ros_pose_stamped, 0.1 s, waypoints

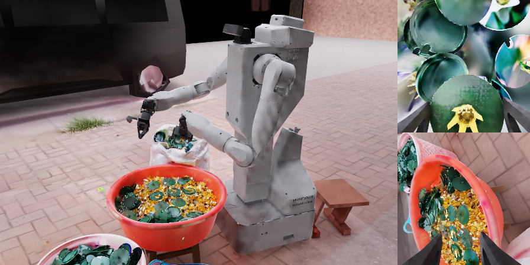R 592 -266 365, 41 59 -69, -17 -70 -70, 39. L 344 -261 303, -4 -53 -85, -88 42 -22, 76. Camera 934 1631 1078, -33 -88 -34, -94 35 0
right_pose: {position: {x: 0.5921, y: -0.2660, z: 0.3652}, orientation: {x: -0.906, y: 0.157, z: -0.166, w: 0.355}}
right_gripper: {position: 0.0393}
left_pose: {position: {x: 0.3439, y: -0.2611, z: 0.3031}, orientation: {x: 0.489, y: -0.827, z: 0.226, w: 0.160}}
left_gripper: {position: 0.0760}

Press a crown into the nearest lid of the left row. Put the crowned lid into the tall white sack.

right_pose: {position: {x: 0.5929, y: -0.2678, z: 0.3665}, orientation: {x: -0.905, y: 0.155, z: -0.167, w: 0.359}}
right_gripper: {position: 0.0408}
left_pose: {position: {x: 0.3385, y: -0.2675, z: 0.2920}, orientation: {x: 0.489, y: -0.827, z: 0.225, w: 0.163}}
left_gripper: {position: 0.0357}
